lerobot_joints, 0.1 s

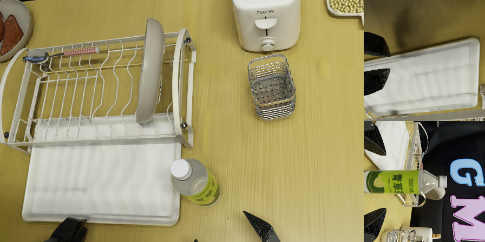R joints 35 -30 29 -84 -2 -56 -4, 220 -100 93, 84 54 0, 54 -84 0, 92. L joints -7 56 -101 -141 111 -89 22, 196 185 47, 63 -4 -78, 76 -17 62, 20. Camera 168 -207 718, 34 27 -90, 9 -96 -26
{"right_j1.pos": 35.1, "right_j2.pos": -29.6, "right_j3.pos": 28.5, "right_j4.pos": -83.7, "right_j5.pos": -2.5, "right_j6.pos": -55.6, "right_j7.pos": -4.0, "right_grip.pos": 100, "left_j1.pos": -6.8, "left_j2.pos": 55.7, "left_j3.pos": -101.2, "left_j4.pos": -141.1, "left_j5.pos": 111.4, "left_j6.pos": -88.6, "left_j7.pos": 22.3, "left_grip.pos": 22}

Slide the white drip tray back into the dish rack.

{"right_j1.pos": 35.1, "right_j2.pos": -29.6, "right_j3.pos": 28.5, "right_j4.pos": -83.7, "right_j5.pos": -2.5, "right_j6.pos": -55.6, "right_j7.pos": -4.0, "right_grip.pos": 100, "left_j1.pos": -1.0, "left_j2.pos": 54.0, "left_j3.pos": -95.3, "left_j4.pos": -139.9, "left_j5.pos": 112.4, "left_j6.pos": -87.7, "left_j7.pos": 19.6, "left_grip.pos": 21}
